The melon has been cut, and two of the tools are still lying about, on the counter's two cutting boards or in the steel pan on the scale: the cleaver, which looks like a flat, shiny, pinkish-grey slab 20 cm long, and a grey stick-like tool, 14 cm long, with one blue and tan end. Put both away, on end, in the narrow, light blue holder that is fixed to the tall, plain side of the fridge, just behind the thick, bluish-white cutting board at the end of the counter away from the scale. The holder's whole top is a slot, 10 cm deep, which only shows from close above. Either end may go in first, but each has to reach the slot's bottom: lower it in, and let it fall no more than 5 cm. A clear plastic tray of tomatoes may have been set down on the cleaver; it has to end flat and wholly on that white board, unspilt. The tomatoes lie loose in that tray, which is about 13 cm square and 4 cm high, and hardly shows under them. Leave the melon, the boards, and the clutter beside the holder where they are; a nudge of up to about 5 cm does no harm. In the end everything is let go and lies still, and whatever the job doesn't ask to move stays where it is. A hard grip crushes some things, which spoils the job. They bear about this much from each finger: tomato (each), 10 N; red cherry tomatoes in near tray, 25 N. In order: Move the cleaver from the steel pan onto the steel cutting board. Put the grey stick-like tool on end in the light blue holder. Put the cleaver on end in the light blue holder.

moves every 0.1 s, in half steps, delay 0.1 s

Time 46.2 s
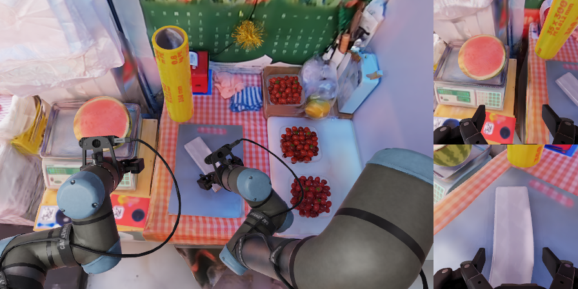C564 R503744343467582547581499558087 L439701332495582557600500509084

R502500499500500500460
R498498501502500499460
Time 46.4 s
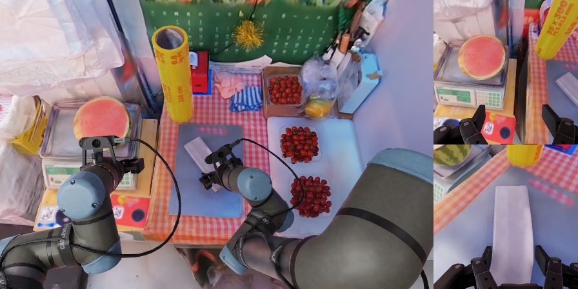C564 R503744343467582546582500558067 L439701332495582557600500509084

R500498500500500500460
R500500500498500501460
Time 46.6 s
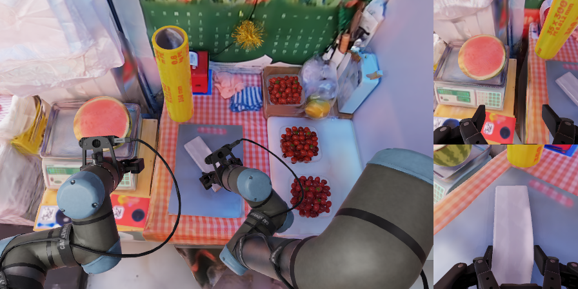C564 R503744343468582547581499558065 L439701332495582557600500509084

R500500500501500502460
hold
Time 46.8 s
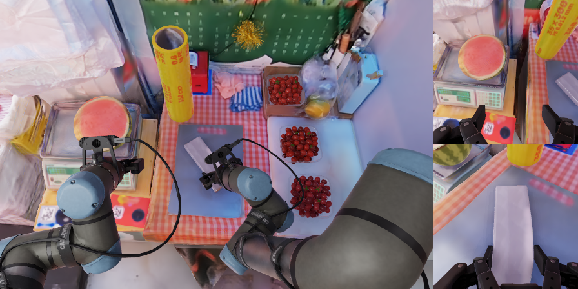C564 R503744343467582546581500558065 L439701332495582557600500509084

hold
hold
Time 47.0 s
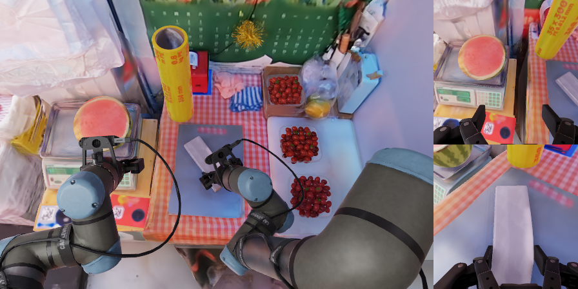C564 R503744343467582547581499558065 L439701332495582557600500509084

hold
hold
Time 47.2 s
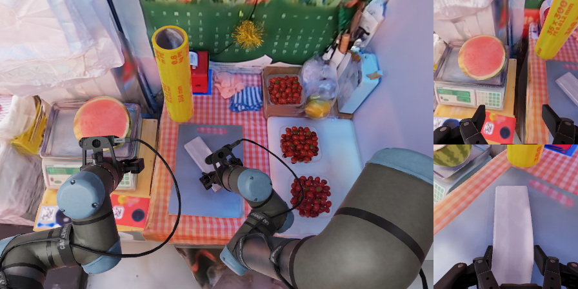C564 R503744343467582547581499558065 L439701332495582557600500509084

hold
R500476500
R500452500
R505412505498498499490
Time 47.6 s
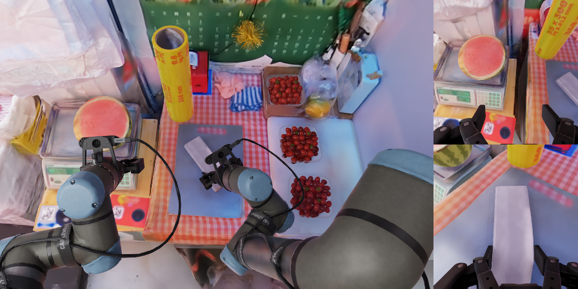C564 R503742343467582547581499558065 L439701332495582557600500509084

R510390507497498497490
R536376523494492485490
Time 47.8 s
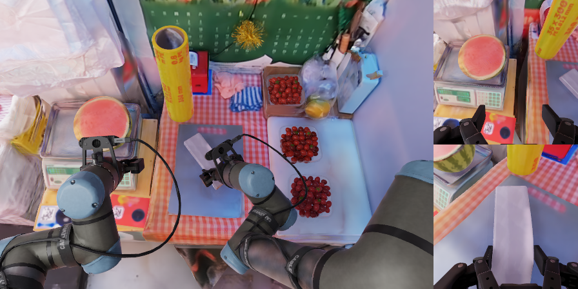C564 R504734343467583546581499558065 L439701332495582557600500509084

R556378536489488476490
R587388556483482463490
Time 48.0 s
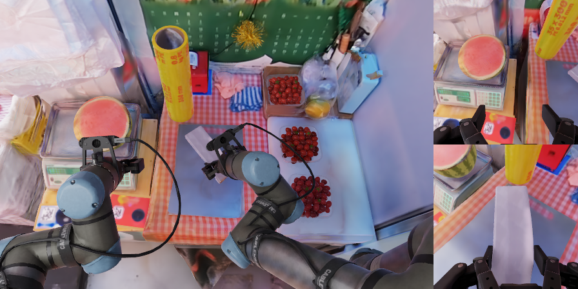C564 R506726344469584545580498559065 L439701332495582557600500509084

R604400566478478459490
R618408572476476453490
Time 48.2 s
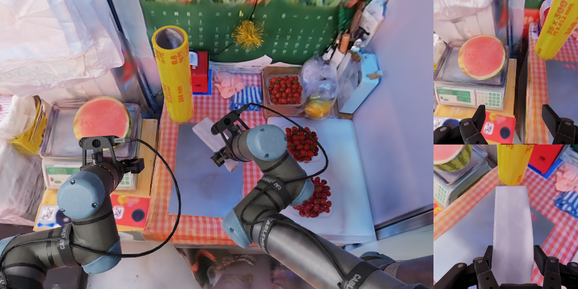C564 R515713350479591537575491565065 L439701332495582557600500509084

R619410574476474453490
R619410574476474451490
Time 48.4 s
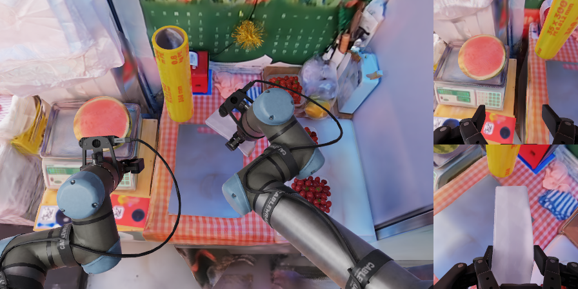C564 R526704357490596528568486572065 L439701332495582557600500509084

R619412574476474451490
R619412574476476451490
